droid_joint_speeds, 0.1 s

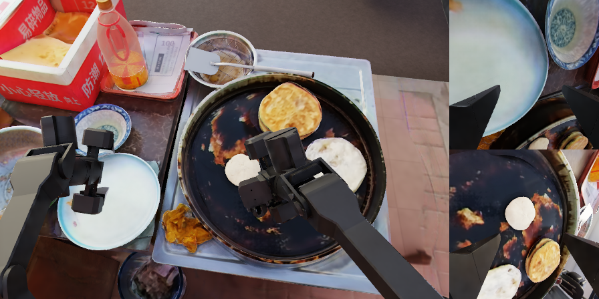R joints 18 92 72 -35 0 -91, 395 -119 144, 54 19 -82, 78 27 57, 86. L joints 3 113 92 -46 8 -73, 468 245 98, 40 -12 -91, 87 -25 42, 85. Camera 152 -3 753, 46 -6 -89, -13 -99 0

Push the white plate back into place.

done
